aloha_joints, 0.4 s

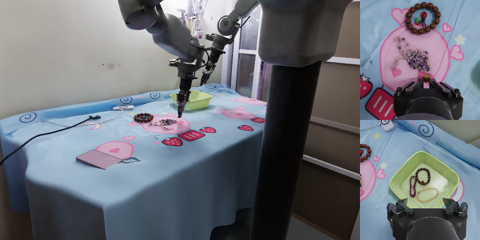R joints 41 52 -117 89 117 -21 4, 538 -198 122, 26 23 -94, 51 -86 -7, 89. L joints 2 -66 68 -83 -146 -10 -71, 434 54 33, 14 9 -99, 53 -85 -1, 14. Camera -330 730 391, 70 -62 -35, -66 -75 0
[0.028, -1.159, 1.189, -1.444, -2.547, -0.175, -1.236, 0.16, 0.721, 0.902, -2.050, 1.556, 2.049, -0.373, 0.074, 0.99]

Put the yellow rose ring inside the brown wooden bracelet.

[0.023, -1.156, 1.183, -1.448, -2.546, -0.175, -1.233, 0.09, 0.721, 0.902, -2.050, 1.556, 2.049, -0.373, 0.074, 1.00]
